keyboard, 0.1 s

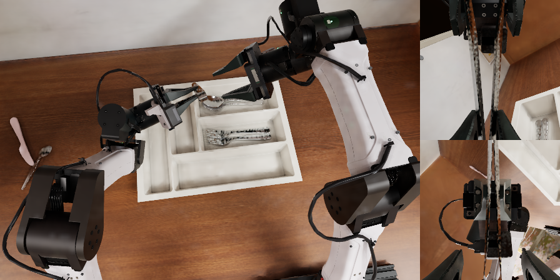R 32 489 290, -86 50 -7, 40 60 -69, 47. L -29 549 303, 91 -14 40, 40 59 -70, 14. Camera 756, 1 95 32, 100 -1 0

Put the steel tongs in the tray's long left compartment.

R> a8 f4 s2 q1 j1 L> x14
